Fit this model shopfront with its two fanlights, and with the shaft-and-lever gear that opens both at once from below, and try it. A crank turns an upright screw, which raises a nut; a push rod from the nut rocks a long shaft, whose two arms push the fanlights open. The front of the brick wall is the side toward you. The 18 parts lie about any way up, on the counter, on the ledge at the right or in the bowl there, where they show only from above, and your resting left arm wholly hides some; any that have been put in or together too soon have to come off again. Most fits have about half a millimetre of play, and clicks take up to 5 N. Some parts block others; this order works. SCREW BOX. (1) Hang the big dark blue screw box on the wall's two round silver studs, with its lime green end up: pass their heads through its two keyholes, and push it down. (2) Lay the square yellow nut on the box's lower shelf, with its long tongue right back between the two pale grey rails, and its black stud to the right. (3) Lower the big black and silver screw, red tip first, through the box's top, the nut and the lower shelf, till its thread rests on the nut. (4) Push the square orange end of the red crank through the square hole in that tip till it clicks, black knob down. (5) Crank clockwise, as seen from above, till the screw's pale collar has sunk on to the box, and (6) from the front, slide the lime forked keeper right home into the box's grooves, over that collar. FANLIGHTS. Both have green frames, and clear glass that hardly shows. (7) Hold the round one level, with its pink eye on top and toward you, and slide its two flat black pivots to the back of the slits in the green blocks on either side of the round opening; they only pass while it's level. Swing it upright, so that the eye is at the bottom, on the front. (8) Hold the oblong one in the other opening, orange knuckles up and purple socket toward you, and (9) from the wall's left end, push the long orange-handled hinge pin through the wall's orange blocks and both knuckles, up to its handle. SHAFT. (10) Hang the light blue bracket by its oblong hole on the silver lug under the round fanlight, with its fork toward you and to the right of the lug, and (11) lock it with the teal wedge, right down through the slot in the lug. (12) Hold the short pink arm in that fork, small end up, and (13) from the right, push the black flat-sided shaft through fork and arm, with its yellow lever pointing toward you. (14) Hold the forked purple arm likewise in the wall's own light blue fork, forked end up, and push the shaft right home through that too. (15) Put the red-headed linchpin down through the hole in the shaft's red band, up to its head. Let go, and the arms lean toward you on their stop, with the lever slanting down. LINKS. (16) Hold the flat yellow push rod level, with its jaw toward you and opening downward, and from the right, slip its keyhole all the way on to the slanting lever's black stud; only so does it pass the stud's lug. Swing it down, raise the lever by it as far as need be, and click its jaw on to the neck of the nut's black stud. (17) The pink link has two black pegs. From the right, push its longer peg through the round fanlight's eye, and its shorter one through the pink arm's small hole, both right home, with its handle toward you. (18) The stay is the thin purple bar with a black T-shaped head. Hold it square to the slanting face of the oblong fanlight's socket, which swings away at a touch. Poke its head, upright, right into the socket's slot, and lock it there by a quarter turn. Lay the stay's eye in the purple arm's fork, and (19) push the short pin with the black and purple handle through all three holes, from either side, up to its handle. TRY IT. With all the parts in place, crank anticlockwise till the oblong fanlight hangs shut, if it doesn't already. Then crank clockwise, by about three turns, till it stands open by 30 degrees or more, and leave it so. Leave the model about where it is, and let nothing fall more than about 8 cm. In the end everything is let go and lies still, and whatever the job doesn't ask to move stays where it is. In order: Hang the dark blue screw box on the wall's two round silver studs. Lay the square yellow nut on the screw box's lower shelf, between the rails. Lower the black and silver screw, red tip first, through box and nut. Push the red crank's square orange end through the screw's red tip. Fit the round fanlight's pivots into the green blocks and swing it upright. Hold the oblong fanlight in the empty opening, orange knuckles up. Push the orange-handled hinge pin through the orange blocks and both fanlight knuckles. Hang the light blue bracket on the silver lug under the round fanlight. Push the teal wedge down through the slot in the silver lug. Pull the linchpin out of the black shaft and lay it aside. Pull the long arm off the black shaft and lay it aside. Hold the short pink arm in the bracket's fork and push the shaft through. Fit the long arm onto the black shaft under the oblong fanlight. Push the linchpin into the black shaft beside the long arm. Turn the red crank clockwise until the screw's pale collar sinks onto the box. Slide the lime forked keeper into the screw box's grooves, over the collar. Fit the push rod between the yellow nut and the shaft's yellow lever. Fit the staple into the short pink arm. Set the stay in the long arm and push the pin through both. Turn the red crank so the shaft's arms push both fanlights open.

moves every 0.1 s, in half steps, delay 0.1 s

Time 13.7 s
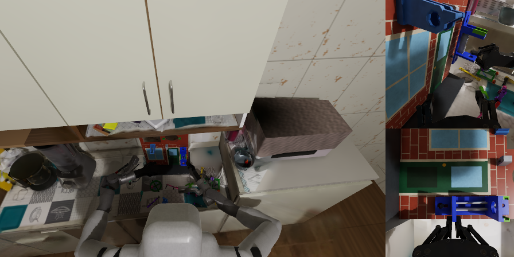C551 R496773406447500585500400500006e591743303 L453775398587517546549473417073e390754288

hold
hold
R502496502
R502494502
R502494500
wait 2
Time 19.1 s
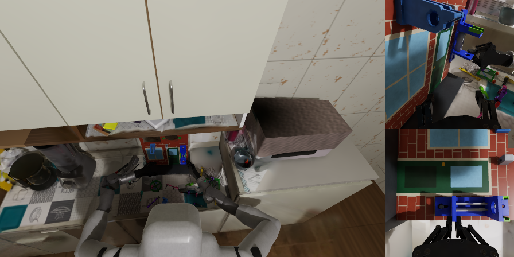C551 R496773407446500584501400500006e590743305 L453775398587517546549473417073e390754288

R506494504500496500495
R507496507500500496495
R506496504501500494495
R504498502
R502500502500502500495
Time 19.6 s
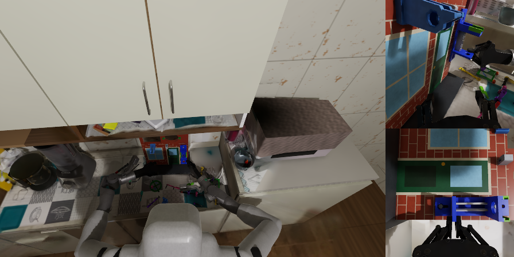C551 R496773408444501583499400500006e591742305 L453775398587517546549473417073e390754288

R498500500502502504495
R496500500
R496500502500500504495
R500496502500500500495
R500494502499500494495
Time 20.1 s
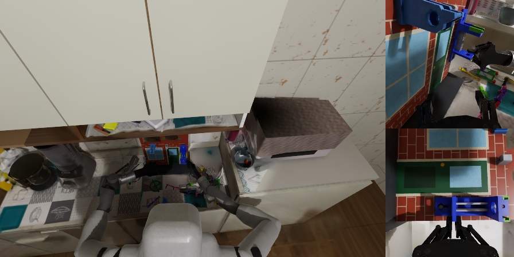C551 R496773407444499583501400499006e591742305 L453775398587517546549473417073e390754288

R502492502
R504492502
R504496502502500504495
R504498504501500508495
R504502504
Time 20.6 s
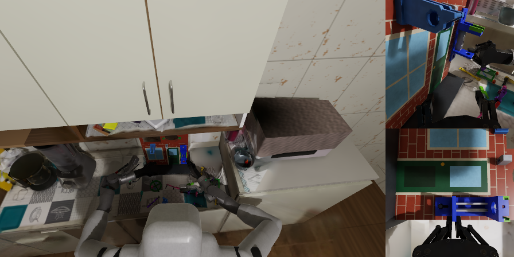C551 R496772407444500583500400500006e591741305 L453775398587517546549473417073e390754288

R504502504500502500495
R504502502501502494495
R502500502501502492495
R498500502500500498495
R496500502
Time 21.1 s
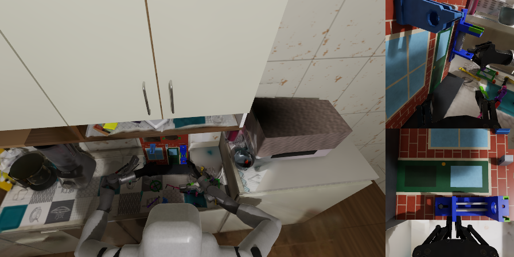C551 R496773408444500583499400499006e591742305 L453775398587517546549473417073e390754288

R496496502499500506495
R496494502499500508495
R498492500500500502495
R502490500500500496495
R506492502
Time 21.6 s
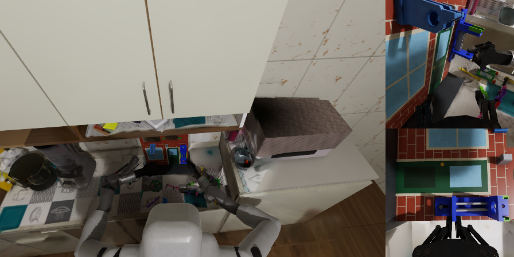C551 R496773407444500583501400500006e591742305 L453775398587517546549473417073e390754288

R510496505500500496495
R503498510
R499498516500502502495
R499498514
R501496508
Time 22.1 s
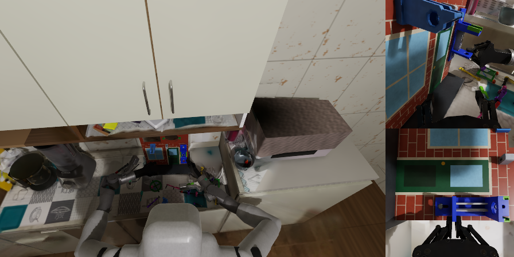C551 R496773409444501583500400500006e591742305 L453775398587517546549473417073e390754288

R502496504
R502496504
R502496504
R500496502
R500496502
R500496502
R500496502
R500496502
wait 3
R502504502
R502508500
R500510500
R500512500
R500516500
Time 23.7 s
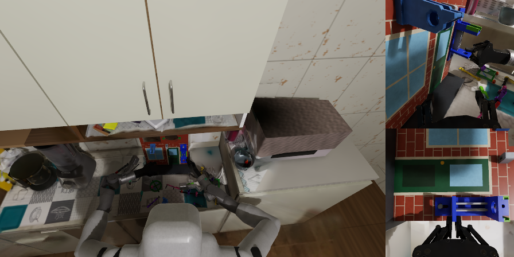C551 R496773409445499583501400500006e590742306 L453775398587517546549473417073e390754288

R500520500
R500522500
R502522498
R504526496496498496495
R504528496494498496495
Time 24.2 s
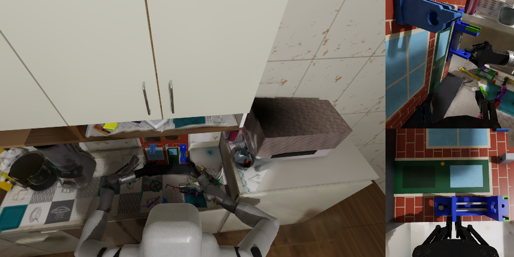C551 R496773410444498583501400498006e589743306 L453775398587517546549473417073e390754288

R504528496494500496495
R504528496494500496495
R504528496494500496495
R504528496494500496495
R504528496494500496495
R504528496494500496495
R504528496494500496495
R504528496494500496495
R504528496494500496495
R504528496494500496495
R504528496494500496495
R504528496494502496495
R504528496494502496495
R504528496494500496495
R504528496494500496495
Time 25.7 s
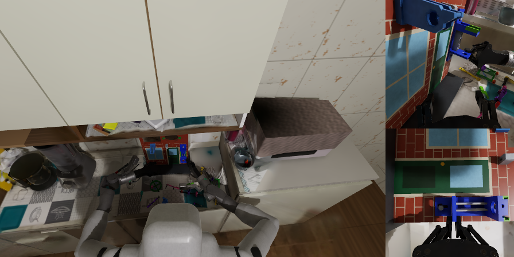C551 R495773410444498583501400498006e589743306 L453775398587517546549473417073e390754288

R504528496494500496495
R504522496
R504514498496500498495
R502510500
R502504502498500498495
R502504500
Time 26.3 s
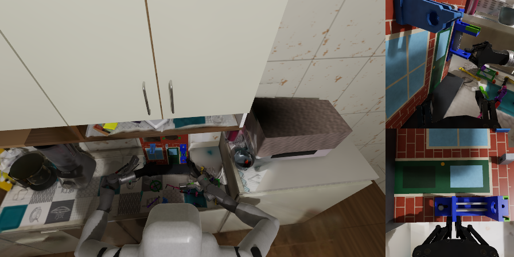C551 R495773410444498583501400499006e589743306 L453775398587517546549473417073e390754288

R504506500
R504506498
R502506496
R502506496
R500506496
R500506496
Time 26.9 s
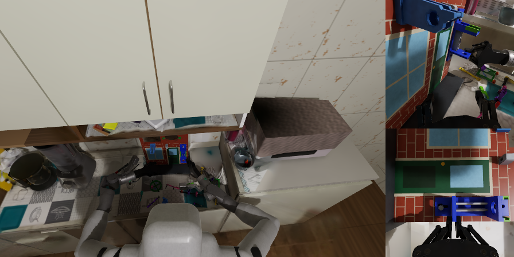C551 R496773410444499583501400499006e589742306 L453775398587517546549473417073e390754288

R500506498
R500510498
R500514498
R502514498
R502512500
R504514498
R504514498
R504516496
R504516496
R502516494
R502518494
R502520496
R500520496
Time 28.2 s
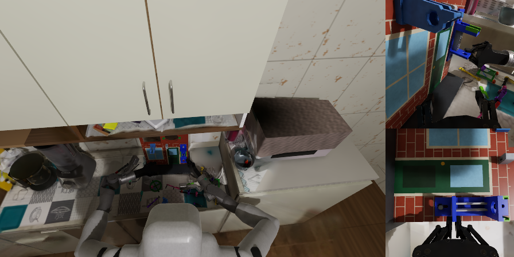C551 R496773410444498583501400498006e589743306 L453775398587517546549473417073e390754288

R502524498
R502526498
R500526498
R502526498494500498495
R502526496494500496495
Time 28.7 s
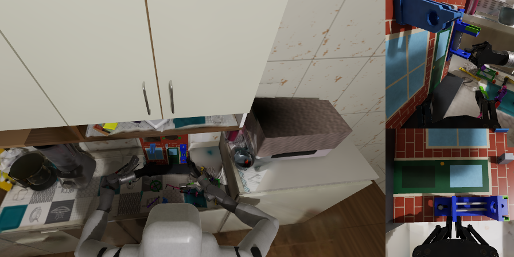C551 R496773410444497583502400497006e589743306 L453775398587517546549473417073e390754288

R502526496494500496495
R502526496494500496495
R502526496494500496495
R502526496494500496495
R502526496494500496495
R502526496494500496495
R502526496494500496495
R502526496494500496495
R502526496494500496495
R502526496494500496495
R502526496494500496495
R502526496494500496495
R502526496494500496495
R502526496494500496495
R502526496494500496495
R504528494494500496495
R504522496494500496495
R502514498
R504518498
R504520496
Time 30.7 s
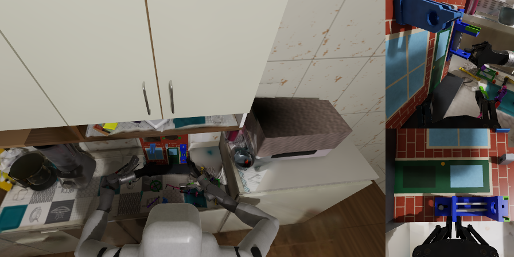C551 R496773410443498582501400498006e589743306 L453775398587517546549473417073e390754288

R504520496
R506522495
R504522494
R505524492
R502524494
R500524496
R500526496
R500526498
R502528498
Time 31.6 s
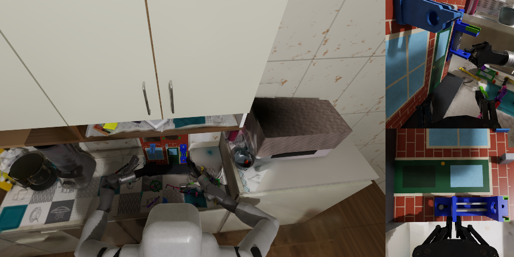C551 R496773410444497583501400497006e589743306 L453775398587517546549473417073e390754288

R502528498
R502530496
R502530494
R502530494
R502530494
R502530494
R502530494
R502530494
R502530494
R502530494
R502530494
R502530494
R502530494
R502530494
R502530494
R502530494
R502530494
R502530494
R502530494
R502530494
R502524496496500496495
R502518498
R502510498
R502504500498500498495
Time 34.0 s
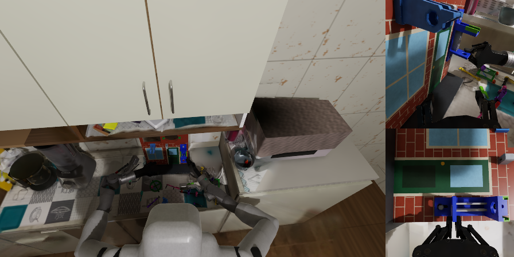C551 R496773410443497582501400497006e589743306 L453775398587517546549473417073e390754288

R502506500
R504506500
R504506498
R502506496
R502506496
R502506496
R500508496
R496508498
R498516496496500498495
R500526496494500498495
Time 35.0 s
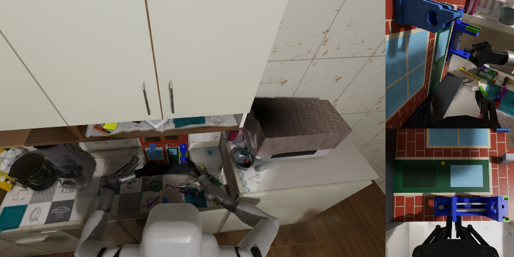C551 R496773410444497583501400497006e589743306 L453775398587517546549473417073e390754288

R502524496
R502522496
R504524496
R506524497
R506526495
R506526495
R505526492
R505528492
R505532492
R505534492494500496495
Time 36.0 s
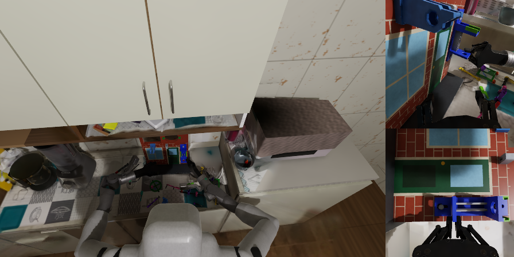C551 R496773410444497582501400497006e589743306 L453775398587517546549473417073e390754288

R502536494494500496495
R502538494494500496495
R504538494494500496495
R504538494492500495495
R504538494492500495495
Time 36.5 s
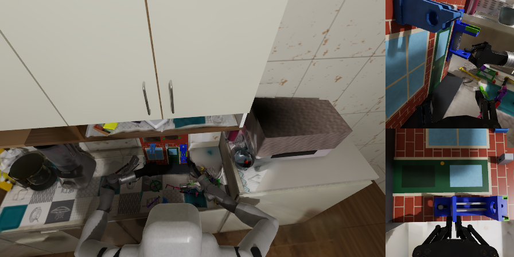C551 R496773410443495582502400496006e588743306 L453775398587517546549473417073e390754288

R504538494492500495495
R504538494492500495495
R504538494490500495495
R504538494490500495495
R504538494493500493495
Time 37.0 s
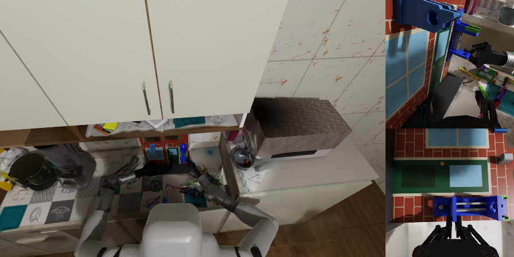C551 R496773410443495582502400495006e588743306 L453775398587517546549473417073e390754288

R504536494493500493495
R504536494492502495495
R504536494492502495495
R504536494492500495495
R504536494492500495495
R504536494492500495495
R504536494491500493495
R504536494491500493495
R504536494492500495495
R504536494492502495495
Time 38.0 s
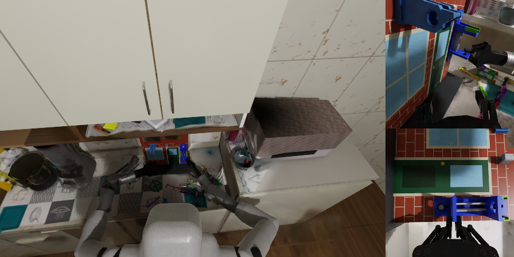C551 R496774410443496582502400496006e588743306 L453775398587517546549473417073e390754288

R504536494492502495495
R504536494492500495495
R504536494492500495495
R504536494492500495495
R505540492492500495495
R507542491491500493495
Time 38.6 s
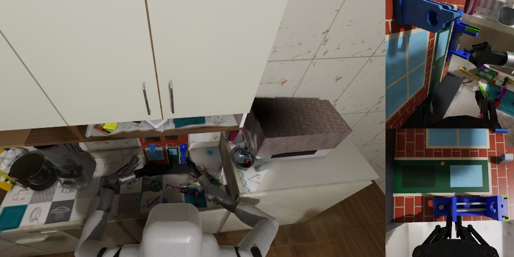C551 R496774410443495582502400495006e588743306 L453775398587517546549473417073e390754288

R504532494492500495495
R504524496494500496495
R504526494494500496495
R506528495494500496495
R506528495494500496495
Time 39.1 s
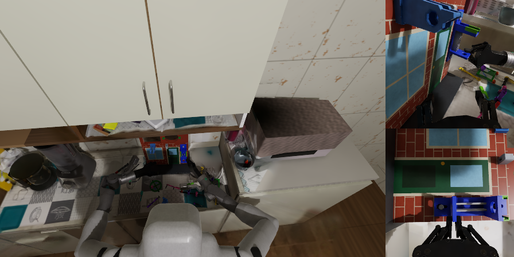C551 R496774410443496582501400496006e588743306 L453775398587517546549473417073e390754288

R505528492
R503528492
R503528492
R503530492
R501528492
R501530492
R501530494
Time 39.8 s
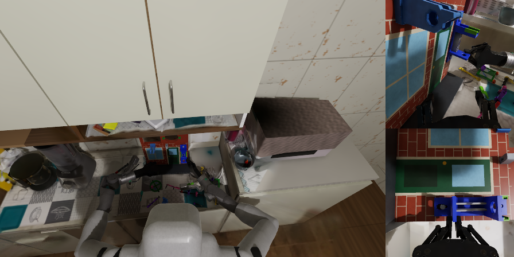C551 R496775410443496582501400496006e588743306 L453775398587517546549473417073e390754288

R502528494
R502526494
R502526494
R503526492
R503526492
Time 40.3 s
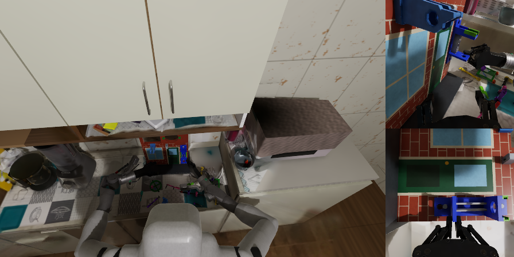C551 R496776410443496582501400496006e588744306 L453775398587517546549473417073e390754288

R502524494
R502524494
R502524494
R503524492
R503524492
R502524494
R502524494
R503524492
R503522492
R502522494
R502522494
R502522494
R502522494
R502522494
R502522494
R502522494
R502510498498500500495
R500498502500500500495
R502500500500500500514
R502502498500500500510
R502500498500500500507
R498498498
R501498492
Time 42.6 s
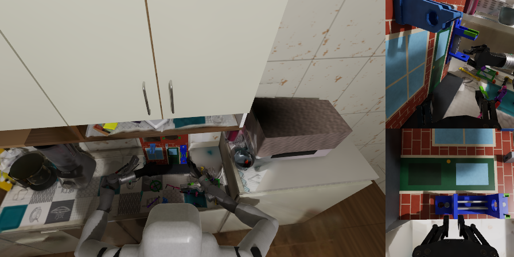C551 R497776410443497582501400497015e589743305 L453775398587517546549473417073e390754288

R503498486
R508498481
R510498475
R512500473
R512500473
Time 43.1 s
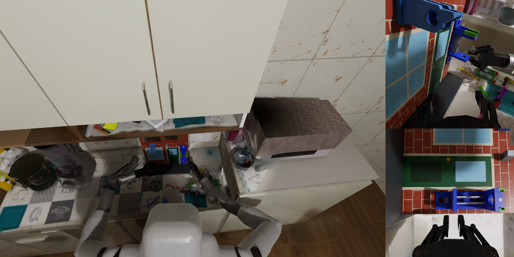C551 R500777406443497582501400497015e591743303 L453775398587517546549473417073e390754288

R504498482
R497498492
R494496498
R494496498
R494498498
R496498498
R496498498
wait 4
R495500488490496499526
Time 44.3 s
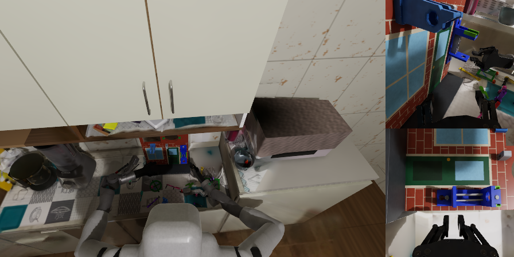C551 R501777404443497582501400496015e594741301 L453775398587517546549473417073e390754288

R490502475480494496526
R487502461468490495516
R482502448456488494500
R477500440453488492500
R473498438453488492500
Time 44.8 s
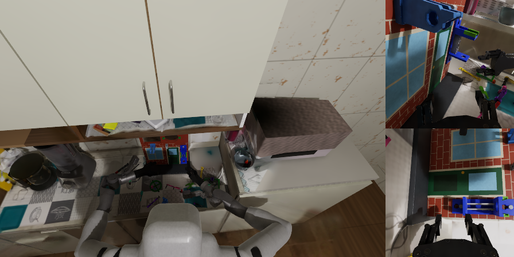C551 R497780393437523574496404527041e599736300 L453775398587517546549473417073e390754288

R471498437453488492500
R471500437453490492500
R470502433453492490500
R468504431451492490500
R466504429451492490500
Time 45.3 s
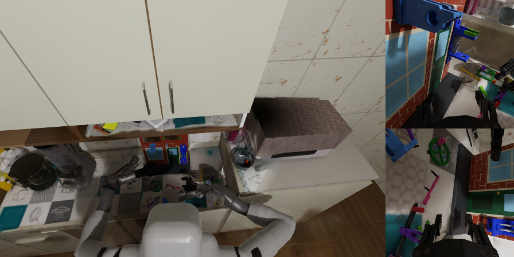C551 R489785372435563544482432571041e600730305 L453775398587517546549473417073e390754288

R468506431453492486500
R470510431453492484500
R473514434453492484500
R481522444453490482500
R484528452456488480500
